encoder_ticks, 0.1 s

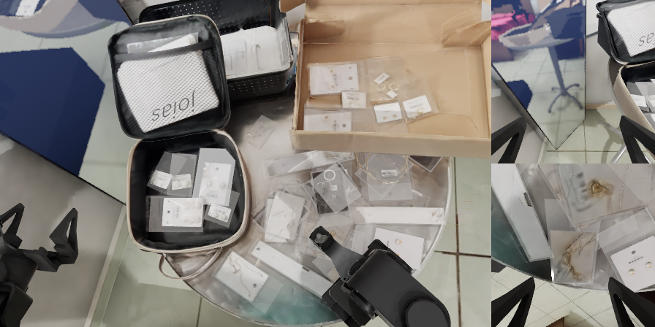R joints -24 38 30 -82 -42 35 87, 399 -303 46, 1 0 -100, 79 -61 1, 80. L joints -4 -5 2 104 4 1 -32, 443 239 117, 93 3 -38, 3 -100 -1, 99. Camera 378 -206 750, 28 16 -95, 14 -98 -13
1775,2486,2389,1115,1565,2442,3042,80,2004,1992,2067,3232,2097,2057,1680,99

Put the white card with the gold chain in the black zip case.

1772,2488,2395,1133,1571,2451,3028,80,2004,1992,2067,3232,2097,2057,1680,99
